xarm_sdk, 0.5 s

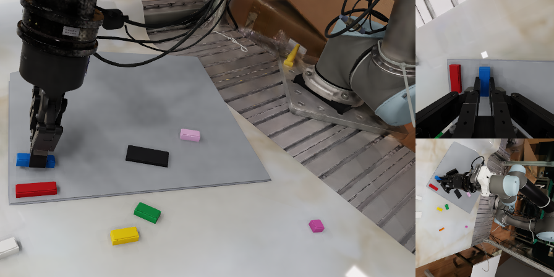R 647 -95 22, 20 7 -98, -39 -91 -15, 15. Camera 833 290 427, -65 -45 -61, -70 67 25
arm.set_servo_cartesian([646.6, -94.5, 21.9, -171.6, -8.6, -24.8])
arm.set_gripper_position(145)

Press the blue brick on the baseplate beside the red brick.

arm.set_servo_cartesian([650.7, -93.4, 19.6, -172.2, -8.5, -24.7])
arm.set_gripper_position(0)
